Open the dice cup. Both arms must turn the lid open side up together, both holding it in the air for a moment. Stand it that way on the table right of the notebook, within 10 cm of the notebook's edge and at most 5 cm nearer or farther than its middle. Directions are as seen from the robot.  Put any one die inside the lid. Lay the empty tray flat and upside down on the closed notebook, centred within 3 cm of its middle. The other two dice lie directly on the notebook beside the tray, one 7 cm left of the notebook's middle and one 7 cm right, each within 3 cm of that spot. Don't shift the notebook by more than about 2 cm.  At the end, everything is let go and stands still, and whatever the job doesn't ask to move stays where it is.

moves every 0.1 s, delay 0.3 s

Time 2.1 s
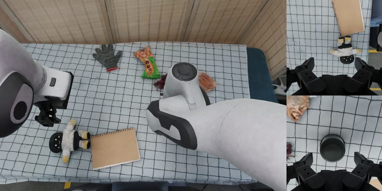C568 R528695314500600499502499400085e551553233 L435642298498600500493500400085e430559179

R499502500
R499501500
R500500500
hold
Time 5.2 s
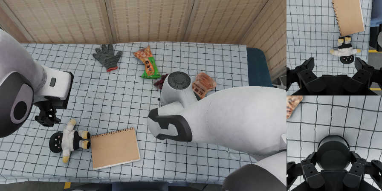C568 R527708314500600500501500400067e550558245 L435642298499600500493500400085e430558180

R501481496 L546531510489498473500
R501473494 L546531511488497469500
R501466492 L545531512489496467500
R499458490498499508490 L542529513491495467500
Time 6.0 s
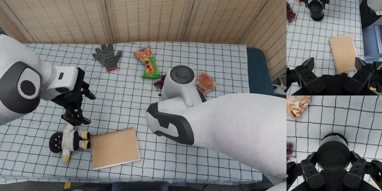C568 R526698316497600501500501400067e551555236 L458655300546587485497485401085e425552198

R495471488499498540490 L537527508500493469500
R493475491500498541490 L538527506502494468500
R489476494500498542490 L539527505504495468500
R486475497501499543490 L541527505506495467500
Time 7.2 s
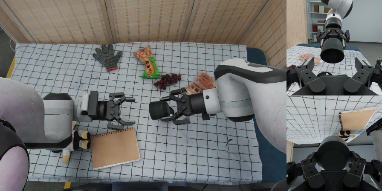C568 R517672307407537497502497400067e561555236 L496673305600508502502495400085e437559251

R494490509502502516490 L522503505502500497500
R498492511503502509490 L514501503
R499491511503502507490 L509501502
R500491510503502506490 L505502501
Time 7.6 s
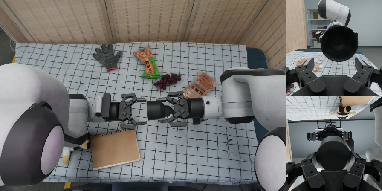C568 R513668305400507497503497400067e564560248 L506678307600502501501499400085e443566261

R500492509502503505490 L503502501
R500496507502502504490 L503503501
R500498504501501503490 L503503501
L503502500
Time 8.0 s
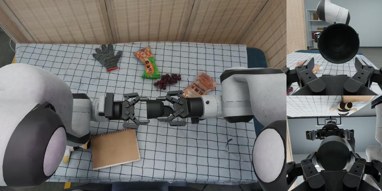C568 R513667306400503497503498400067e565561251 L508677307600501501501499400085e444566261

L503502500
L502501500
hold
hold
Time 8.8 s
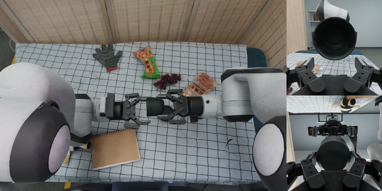C568 R513666308400500498502500400067e565562252 L509678308600500501501500400085e445567263

L500486499
L500479499
L500472499
L499469498
L498470496
L497474494498500502500
L496479493497500503500
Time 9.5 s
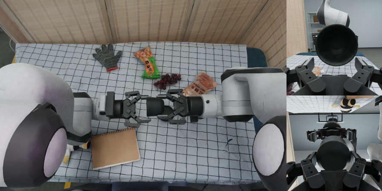C568 R513666308400500498502500400067e565562252 L509674309600499501501502400085e444565260

L496487493497500504500
L496493494497500504500
L496497494497500504500
L496499494497500504500
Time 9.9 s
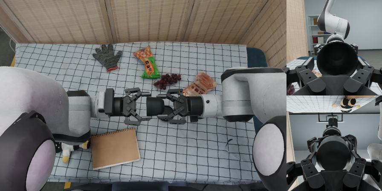C568 R513666308400499498502500400067e565562252 L510668309600497501501502400085e443562256

L496500494497500504460
L496499495497500504460
L497498495498500503460
R499500498 L498497498499500502460
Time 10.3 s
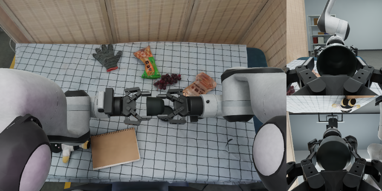C568 R513666308400499498502500400067e565562252 L510666309600497502502502400084e442561254

R499501498 L498497499499501502460
R500502499 L498498499499501501460
R500503499 L498499499
R500503499
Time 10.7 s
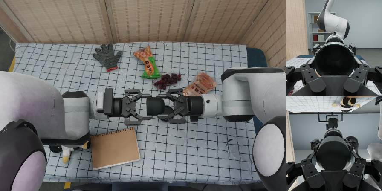C568 R513666308400499498502500400067e565562252 L509666308600500502502500400073e441560252

R500504499
R501504500
R501504500
R501503501
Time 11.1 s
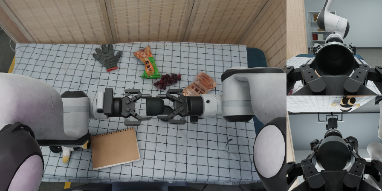C568 R513665307400499498502499400067e565562252 L509666307600501502502500400072e441559251

R501503501
R501503501
R501501501
R501500501
R501500502
R502500502
R502500502501501499518
R502500502501501499518
R502500502501501499518
R502498501500501500512
R510496500 L503501499
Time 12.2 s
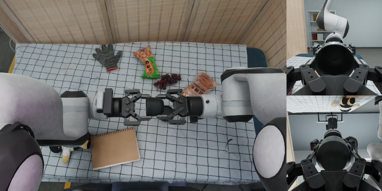C568 R512666307400499498502499400070e565562252 L509666307600501501501499400072e441559251

R519496500 L504502498
R532500501500500497500 L504502498
R542503503500500494500 L504502498
R539509507500500483500 L504509491498501510490
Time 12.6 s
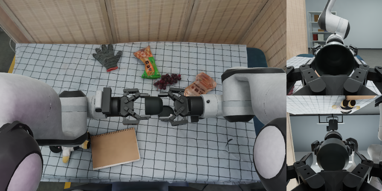C568 R513666308400501499501500400085e565562251 L508665308600500502502498400072e440559251

R533515509500500473500 L504515485495500520490
R522516510499499465500 L503523477491501538490
R514513508499499462500 L503522469488501551490
R509512506499499460500 L501516466488502557490
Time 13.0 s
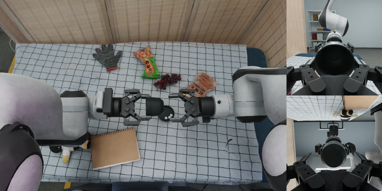C568 R524669307400509499501501400085e567561250 L508666307600501501501498400072e441559251

R506512502499500460500 L500510467490502557490
R505515501499501460500 L497510471493502553490
R506517501499501460500 L495515474496502549490
R508521501499501461500 L495521478499502545490
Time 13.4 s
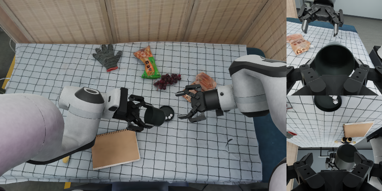C568 R533677312414551499502501400085e563555237 L510677299585551491498485401072e439553234

R509524501499502463500 L496525481501503541490
R508524501499502472500 L498526483504503535490
R507523500498502481500 L501526484506503531490
R505517496498502490500 L503530484509502526490
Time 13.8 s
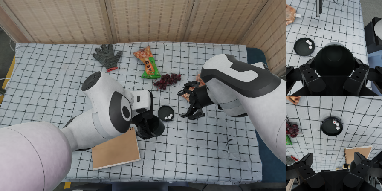C568 R536681314439580499503502400085e558552227 L510680292552584483500479402072e438551223

R503513495497502495500 L505533483511501523490
R500510495497502498500 L506539482513500517490
R498509495497502499500 L506543480514500513490
R497508496497502500500 L504543483510499507490
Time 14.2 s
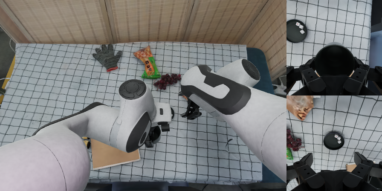C568 R539686315461592501503503400085e556552226 L508686285517597485501485401072e441551223

R497508496497502500500 L503540487505498502490
R496507496497502500500 L502533493
R496507497497501500500 L501527497
R497506498 L501521499
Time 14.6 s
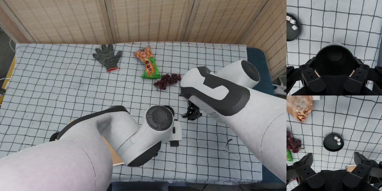C568 R540687315462593501503503400085e556552226 L510698280499600499500499400072e448553228

R497504500 L500516501
R499502501 L499511500
R499500502 L499507500
R500498503 L499505500
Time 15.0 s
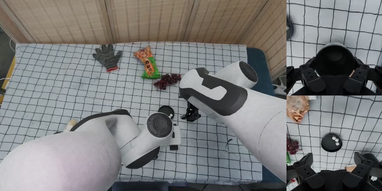C568 R540688314462593500502501400085e556552227 L510705279499600499500499400072e451555234

R500498503 L499504500
R500498503 L499504500
R500499502 L499504500
L499504500
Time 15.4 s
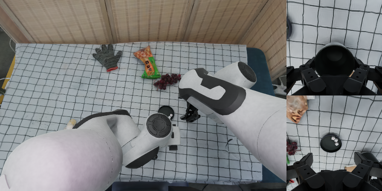C568 R539689313463593499501500400085e556552227 L510706279499600499500499400072e452555235

L499504499
L499503498
L500502498
hold
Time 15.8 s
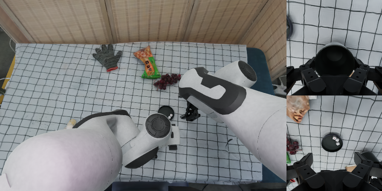C568 R539688314463593500502500400085e556552227 L510707279499600499501499400072e452556235

hold
hold
hold
hold
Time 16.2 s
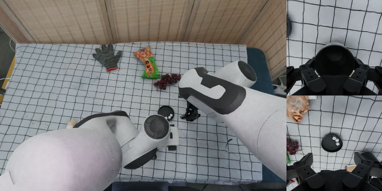C568 R539689314463593499502500400085e556552228 L509708279500600500502500400072e453556236

hold
L500499501500500500514
L500499500500500500513
L501498500500500500513
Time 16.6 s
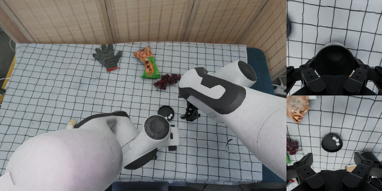C568 R539689314463593499502500400085e556552228 L510708278500600500502500400072e453556236

L500498500500500500507
L499489500
L499479499
R493505499498507497460 L490464501
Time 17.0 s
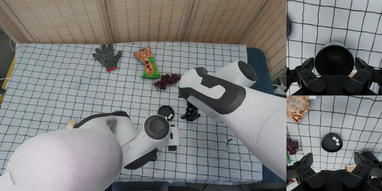C568 R539689314463593499502500400085e556552228 L509708278500600500502500400085e453556236

R486511499497515494460 L480452502
R480517499496524490460 L456449508
R477522497495530486460 L435451515
R479524496494534485460 L417459519
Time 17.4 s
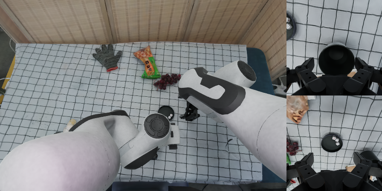C568 R539689314463593499498498400077e556552228 L510703280501600501503500400085e450554232

R481523497495536484463 L408466520
R484523498495538484472 L407472517
R486523498495539484481 L409476515
R485527498496538485490 L411478515499503500500
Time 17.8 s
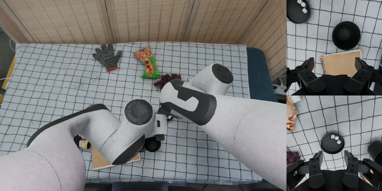C568 R533693315474597501473494404045e553553230 L498692286500600501503501400085e440551221

R484531498496538486500 L411480516499503501500
R486532501498528490500 L411481517499503501500
R490532504499519494500 L412482517498503500500
R496528505500510498500 L413484518498503500500
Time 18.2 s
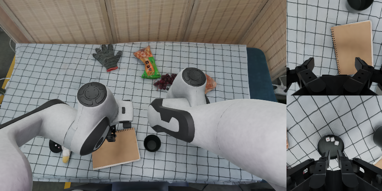C568 R527700313493600501437496422017e551555236 L467684295500600501504501400085e429551209

R500522506501505499500 L413484519498503500500
R503514505 L414484521498503501500
R502507503 L414485523497503501500
R501503502 L420488522497503501500
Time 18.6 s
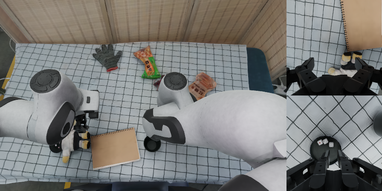C568 R524708312500600498423499436017e548558243 L441680302500600502505502400085e425551204

R500501502 L426491521496503501500
R500500503 L441495517496504501500
R501500502 L452497514495504501500
R501500502 L470500508495504501500
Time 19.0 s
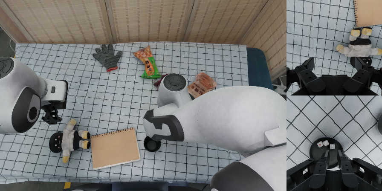C568 R524711312501600498422499437017e547559246 L416675309501600504505504400085e424551206

L484501504495503501500
L493501500496503500500
L496500498496503500500
R501501498 L497499497497503499500
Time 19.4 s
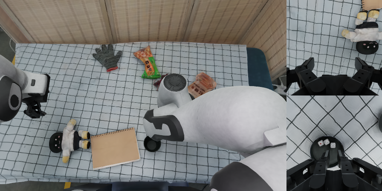C568 R524710313501600499422500437017e547559246 L403674314500600503504503400085e423551211

R501501498 L497499498497503499500
L498499498497502499500
hold
hold
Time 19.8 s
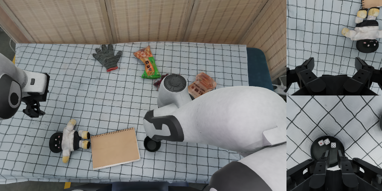C568 R524711313500600500422500437017e547559246 L402674314499600502503502400085e423551213

hold
L502500501
L502500501
hold
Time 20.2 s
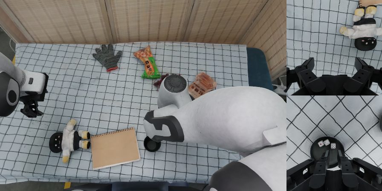C568 R525711313500600500422500437017e547559246 L401674313499600499501499400085e424551213

hold
hold
hold
R500503502
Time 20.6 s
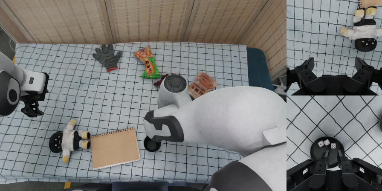C568 R525711313500600500422500437017e547559246 L402674314500600499502499400085e424551214

R499506503
R499510503
R499513502
R500512501
R500508500
R501505499
